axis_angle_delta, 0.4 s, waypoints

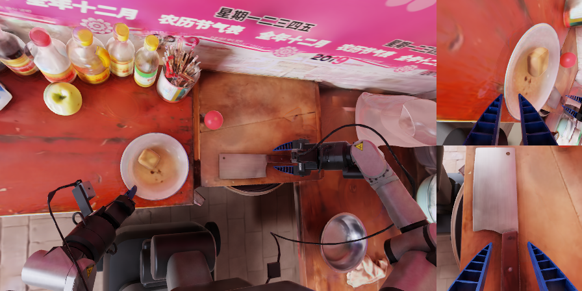R 336 -322 28, 2 52 -85, 100 -3 0, 54. L 248 168 38, 50 -50 -70, 46 -53 71, 23. Camera 300 200 863, 9 -34 -94, -3 -94 34

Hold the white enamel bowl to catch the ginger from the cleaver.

right position: 0.0 -0.8 2.5; rotation: 0.83 0.34 -0.45 0.3; gripper: 5.5
left position: -1.3 1.3 1.8; rotation: 0.98 0.19 0.03 0.3; gripper: 2.4
